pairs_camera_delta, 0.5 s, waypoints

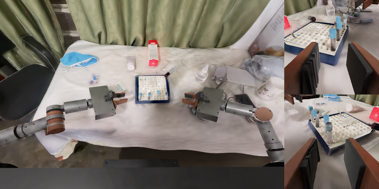R 211 18 645, -85 -20 49, 46 -75 48, 27. L -89 16 649, 89 -16 43, 37 80 -48, 26. Base. Head 0 58. Camera 646, 1 -53 -85

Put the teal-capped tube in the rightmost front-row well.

done
